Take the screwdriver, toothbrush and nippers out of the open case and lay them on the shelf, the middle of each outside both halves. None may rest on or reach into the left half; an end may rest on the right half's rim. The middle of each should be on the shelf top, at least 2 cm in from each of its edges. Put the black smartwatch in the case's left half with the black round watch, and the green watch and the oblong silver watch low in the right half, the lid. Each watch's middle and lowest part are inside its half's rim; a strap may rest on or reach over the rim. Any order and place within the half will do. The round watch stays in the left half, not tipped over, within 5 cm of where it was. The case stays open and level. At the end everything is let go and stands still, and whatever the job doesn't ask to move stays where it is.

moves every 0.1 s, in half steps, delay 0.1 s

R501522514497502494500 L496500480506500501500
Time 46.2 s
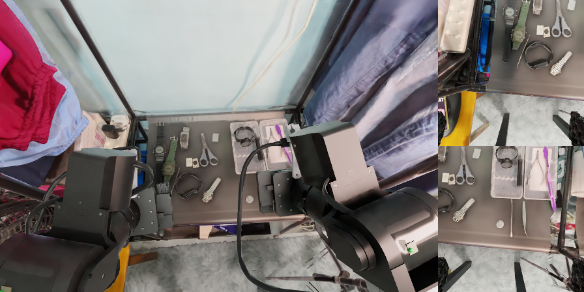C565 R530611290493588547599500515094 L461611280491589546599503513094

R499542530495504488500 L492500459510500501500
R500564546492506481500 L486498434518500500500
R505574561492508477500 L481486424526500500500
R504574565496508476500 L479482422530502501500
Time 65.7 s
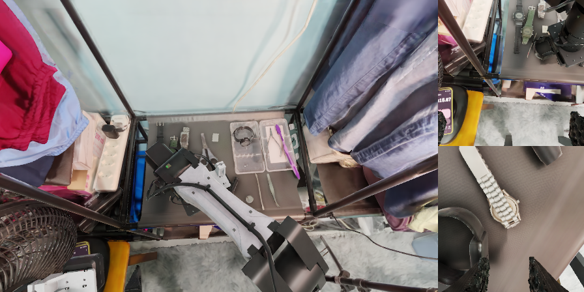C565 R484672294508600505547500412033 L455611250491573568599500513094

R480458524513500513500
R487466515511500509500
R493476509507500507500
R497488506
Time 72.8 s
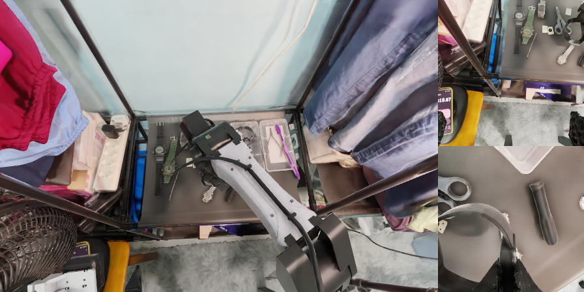C565 R500664308505599510575503434010 L455611250491573568599500513094

R552480553514456503491
R551480555514454503491
R544480552514458503491
R552480553514456503491
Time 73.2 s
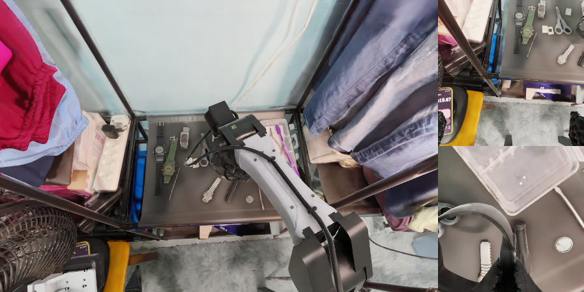C565 R511664313504599511586502449010 L455611250491573568599500513094

R551480555514454503491
R544478550514458505491
R542484552516460505491
R532488547516460505491
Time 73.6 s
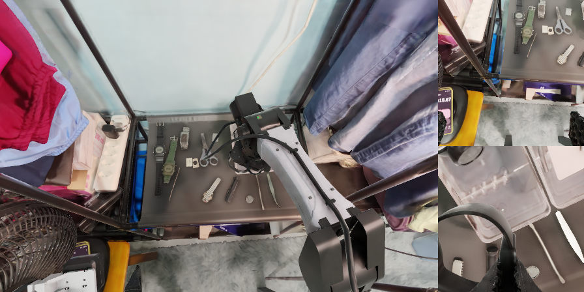C565 R522664318504599511594500465010 L455611250491573568599500513094

R526490544516464505491
R520490542516468505491
R511488539516476505491
R503494534514478505491
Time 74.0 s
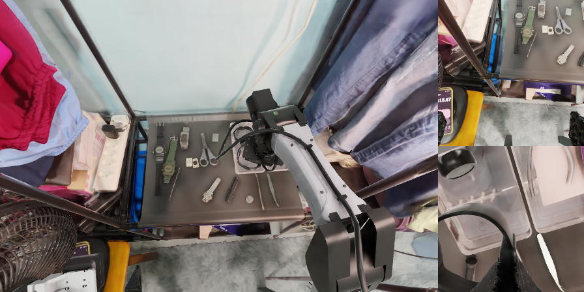C565 R528665321503599512598500479010 L455611250491573568599500513094

R497500530514480505491
R497506530514480505491
R498508528514482505491
R499504532514484505491
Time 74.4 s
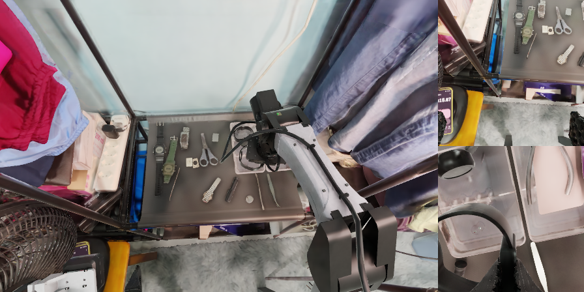C565 R529666322502599512599499489010 L455611250491573568599500513094

R499504534514484505491
R495500532513488507491
R493500530513492507491
R492498527511494507491
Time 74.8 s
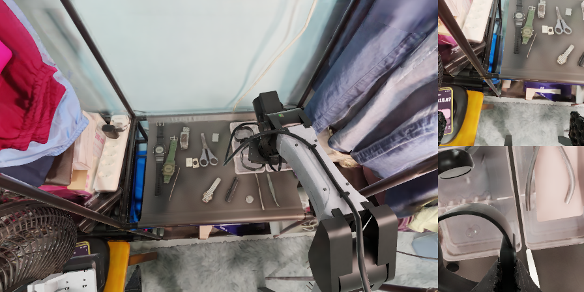C565 R530668323502599513600499495010 L455611250491573568599500513094

R492494527511496507491
R492492527511498507491
R492492527511500507491
R494492524512500505491
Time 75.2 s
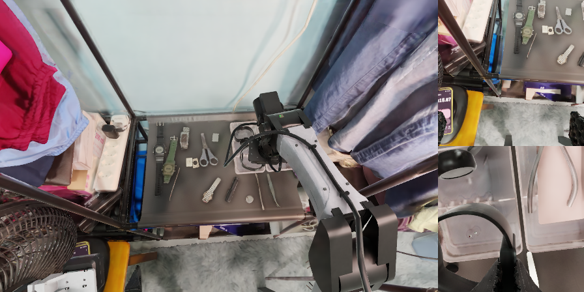C565 R530668323501599514600500497010 L455611250491573568599500513094

R494494518508500505491
R497496512
R498496504
hold
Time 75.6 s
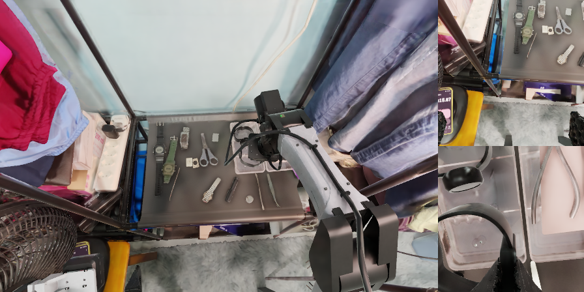C565 R530668326498598518600502497010 L455611250491573568599500513094

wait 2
R496512504496500498491
R491526507492500497491
R491538507490500497491
R493546507488500497491
R496548502486500497491
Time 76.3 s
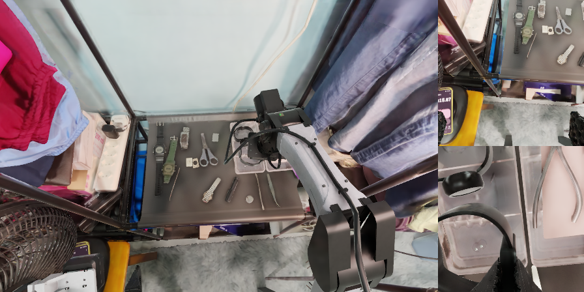C565 R529670327498599517600502497010 L455611250491573568599500513094

R496534504490500497491
R494528503492500497491
R494526503492500497491
R494530503492500497491
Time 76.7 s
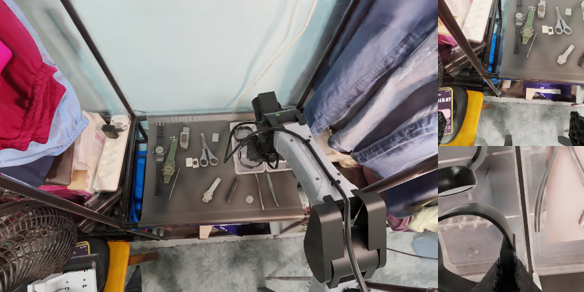C565 R529673326499599513600501496010 L455611250491573568599500513094

R496534502490500497491
R496536502490500497491
R496528502492500497491
R496522502494500497491
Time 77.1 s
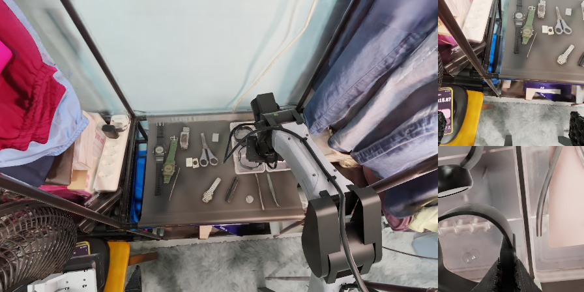C565 R529676326500599511600501496010 L455611250491573568599500513094

R496516504
R496516504
R496516504
R496516504
R496514500
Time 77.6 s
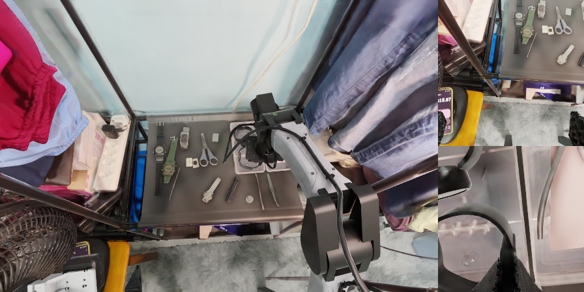C565 R529677327500599511600500496010 L455611250491573568599500513094

R496510498
R496502498
R496500498
R496500498
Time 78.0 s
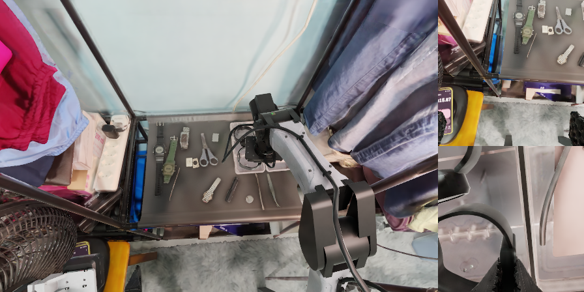C565 R529678327500600510600500497010 L455611250491573568599500513094

hold
hold
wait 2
R500500498500500500514
R500500500500500500511
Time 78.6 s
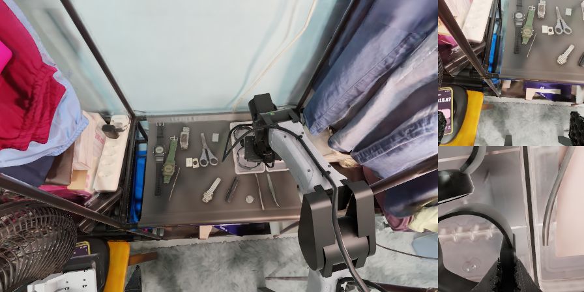C565 R529679327500600510600500497010 L455611250491573568599500513094

R500500498500500500509
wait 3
R500476500506500503500
R500452500512500503500
R506412501513492493500
R510374501515484485500
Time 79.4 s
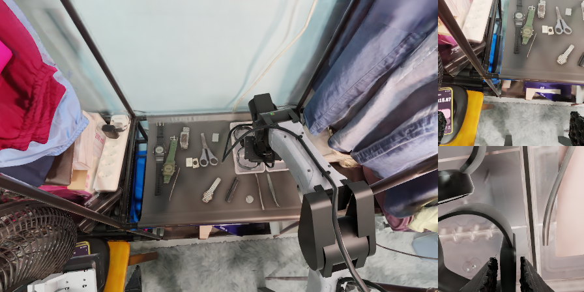C565 R528678327500600510600500497020 L455611250491573568599500513094

R539378508516476477506
R572402508515472471506
R588440500507474468500
R597476499503476468500
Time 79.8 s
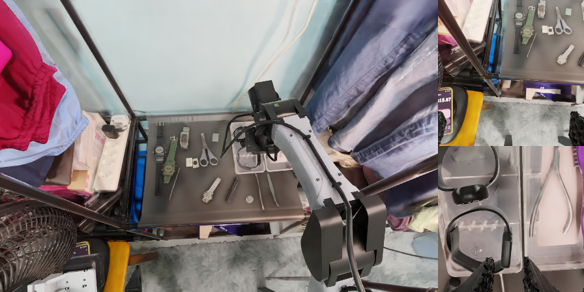C565 R530666330505598517600494507025 L455611250491573568599500513094

R592492502505478468500
R582500503505478470500
R570502502506480474500
R553492509510484481500
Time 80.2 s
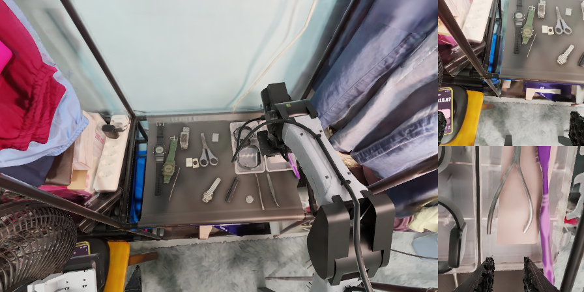C565 R541668330514598516597483516025 L455611250491573568599500513094

R545490510512488483500
R541490508511490485500
R540490506511492487500
R540490506509494489500
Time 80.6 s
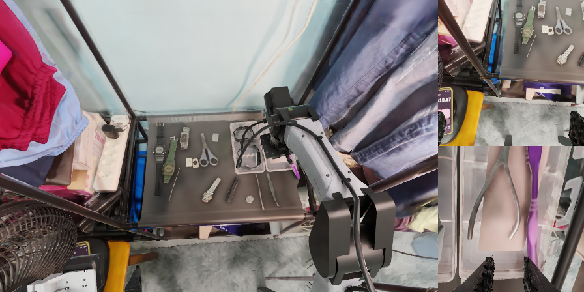C565 R544671330518597517595478522025 L455611250491573568599500513094

R537486507511494489500
R536486507511494489500
R536490503509494489500
R532484503509496489500
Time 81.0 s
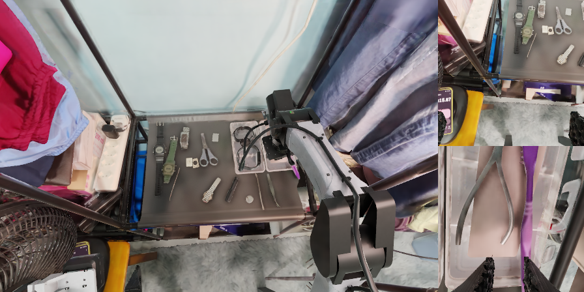C565 R546673331520596519594476525025 L455611250491573568599500513094

R530480505509498491500
R528478502509498491500
R526478500509500493500
R526478498507500493500
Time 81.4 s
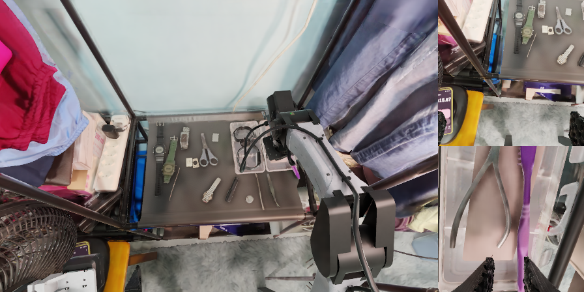C565 R547674331521596520593475526025 L455611250491573568599500513094

R526478498507500493500
R522478500507500495500
R514482501506500497500
R504490502
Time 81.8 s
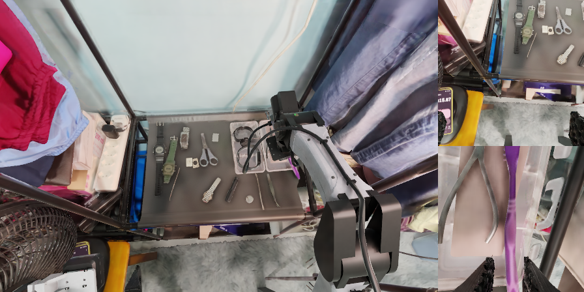C565 R550672331523595522593472525025 L455611250491573568599500513094

hold
R498504500
R498504498
R498504498
R498504498
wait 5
R500516504496500500500
R503530508
R503544510492500499500
R505558510488500499500
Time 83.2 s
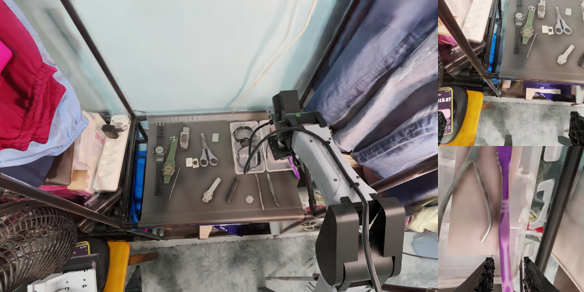C565 R550671332524594523592471524025 L455611250491573568599500513094

R505562509486500499500
R505552509488500499500
R503534512492500499500
R501526514
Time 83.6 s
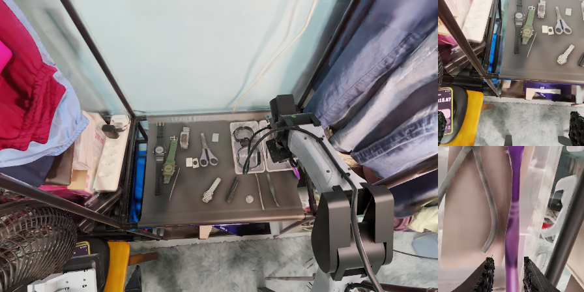C565 R551678331524595518592472526025 L455611250491573568599500513094

R501522514496500500495
R501518514498500500495
R501516514
R501514514
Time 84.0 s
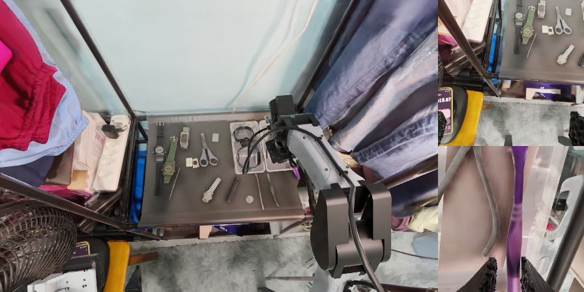C565 R551679331524595517592472527021 L455611250491573568599500513094

R501514512
R501514512
R501512510498500500479
R501508506498500500479
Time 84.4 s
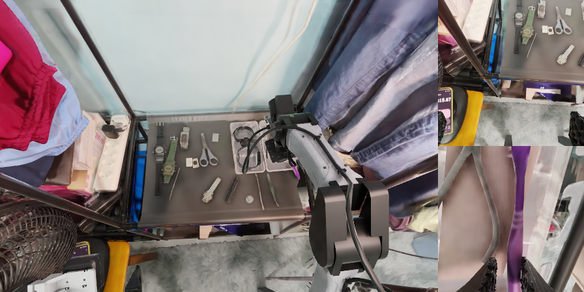C565 R551680332525595517592472527016 L455611250491573568599500513094

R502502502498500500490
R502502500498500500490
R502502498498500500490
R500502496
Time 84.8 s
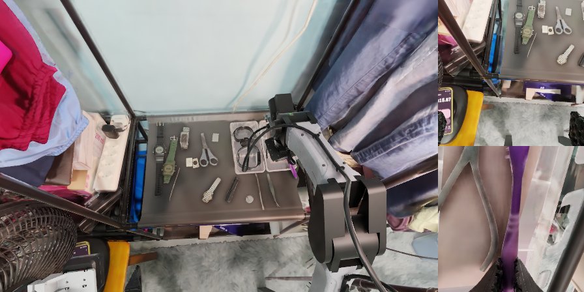C565 R551681333525595517592472527010 L455611250491573568599500513094

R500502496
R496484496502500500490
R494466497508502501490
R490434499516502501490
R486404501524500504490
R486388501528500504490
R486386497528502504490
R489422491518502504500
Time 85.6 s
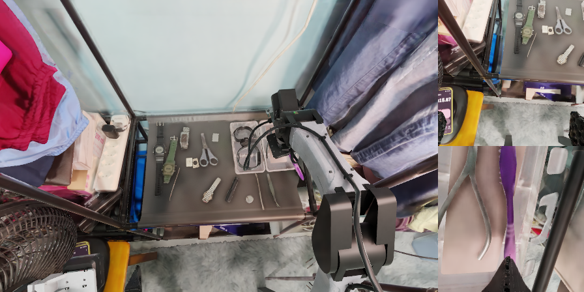C565 R551672335524594525592470524000 L455611250491573568599500513094

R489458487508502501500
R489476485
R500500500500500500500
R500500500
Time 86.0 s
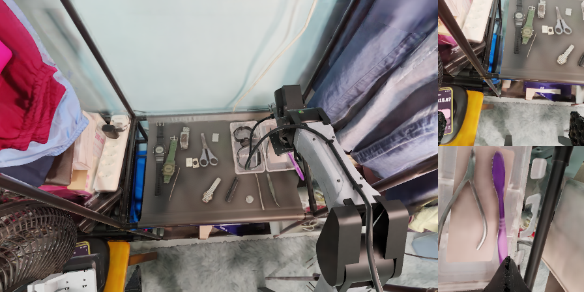C565 R551667335523593528592470523000 L455611250491573568599500513094

hold
R494498499
R494498499
R494498501
R494498501
R494498499
R496498500
R499514492501498490523
R501530484500496480523
R506546480496494478516
R508548481494494479500
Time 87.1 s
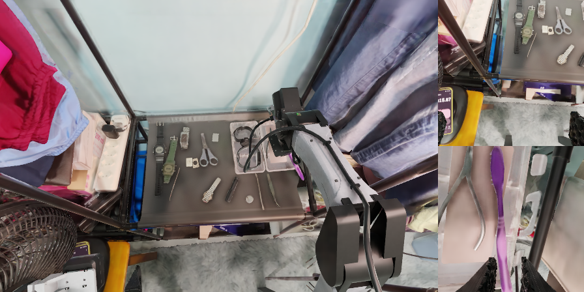C565 R551670334527592527591466524022 L455611250491573568599500513094

R511534493497496484500
R514534497495498488500
R512534497495498491500
R512534497493498493500
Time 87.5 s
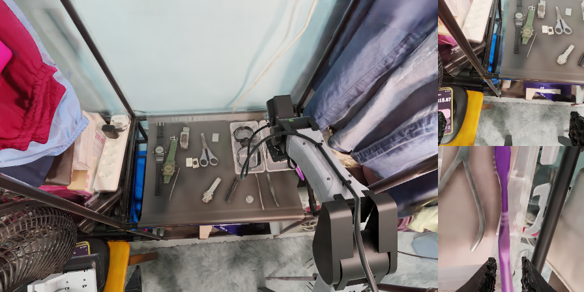C565 R552674333532591526588461527022 L455611250491573568599500513094

R510526495494498495500
R510524495494498495500
R510522497494498495500
R509522495494500495500
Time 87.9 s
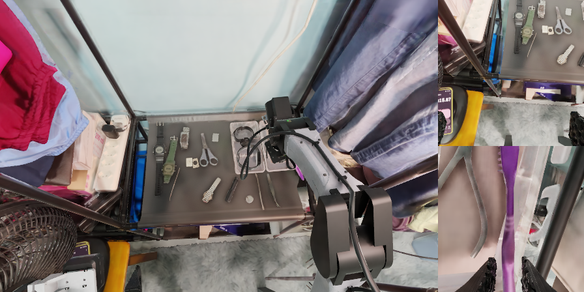C565 R552677333533591524588461529022 L455611250491573568599500513094

R510524495494500495500
R512522497494500495500
R512516499
R512512499
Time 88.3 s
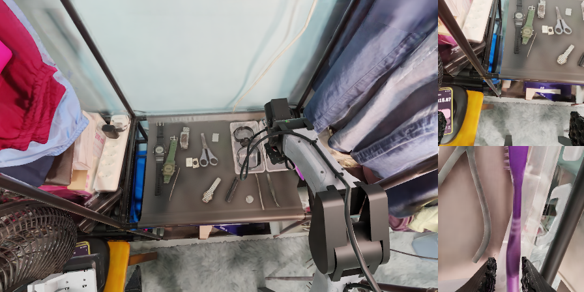C565 R552679332533592522587461530022 L455611250491573568599500513094

R512508501
R512504501
R510504501
R510504501
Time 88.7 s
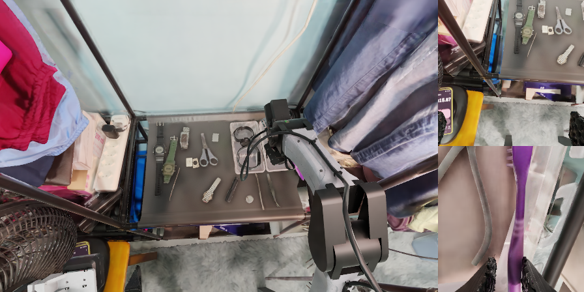C565 R552680332533592521587461531022 L455611250491573568599500513094

R508504501
R506504501
R504502500
hold
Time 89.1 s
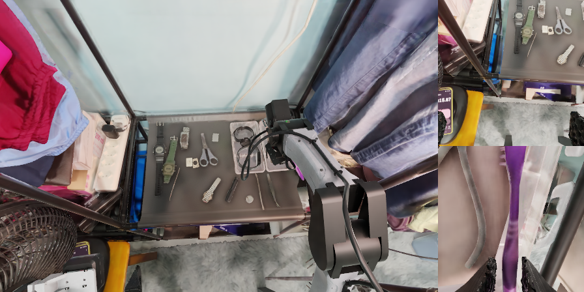C565 R553681332534591521587460530022 L455611250491573568599500513094

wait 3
R500500500500500500495
R498500500500500500495
R500500500500500500492
R500500500500500500492
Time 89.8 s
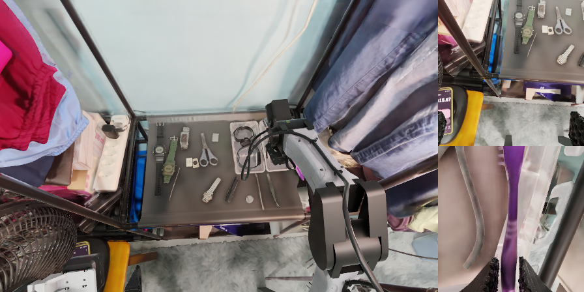C565 R554681332535591521587460530017 L455611250491573568599500513094

R500500500500500500493
R500500500500500500495
R500500500500500500495
R498500500500500500495
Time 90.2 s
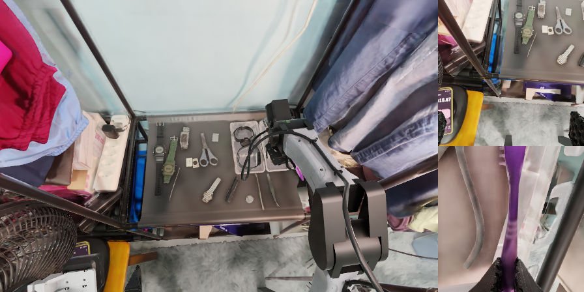C565 R554681332535591521587460530011 L455611250491573568599500513094

R500500500500500502495
R500500500500500502506
hold
R496482500506500503500
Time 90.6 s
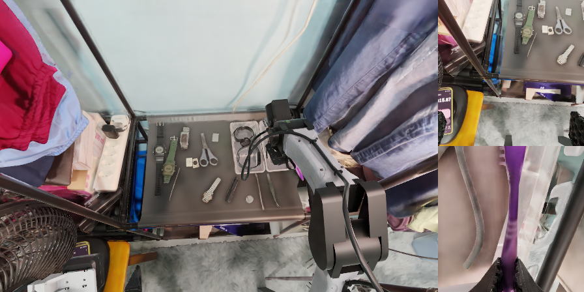C565 R554681332535591521587460530011 L455611250491573568599500513094

R492466499510500503500
R488434499518500504500
R484404499526500504500
R484390499528500504500
R486390501530502505500
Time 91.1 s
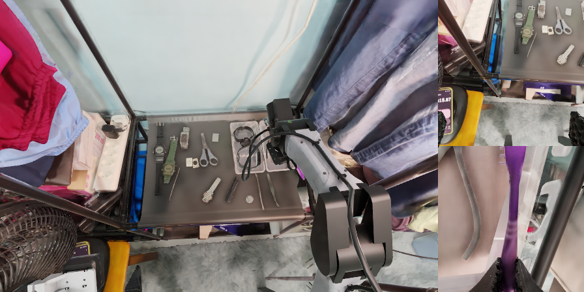C565 R554676332534591525587459529011 L455611250491573568599500513094

R486424497520502504500
R487456493512502503500
R489474491506500503500
R489476491506500503500
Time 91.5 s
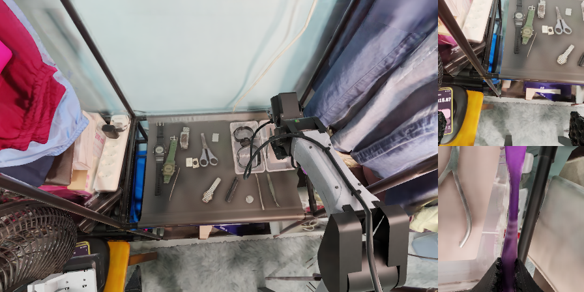C565 R553667334533589532587458525011 L455611250491573568599500513094

R489474491506500503500
R489476491506500503500
R491476491
R493480491
R497490494
R499502494
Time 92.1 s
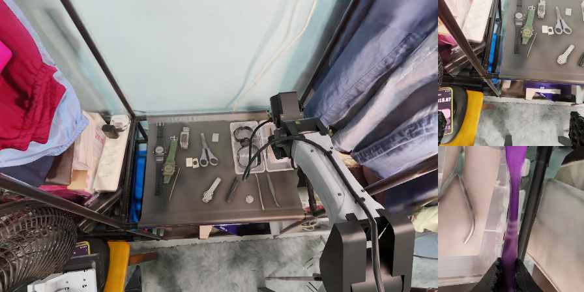C565 R552664333532588535588458524011 L455611250491573568599500513094

R500508496
R500506498
R500504498
R500504498
R500504498
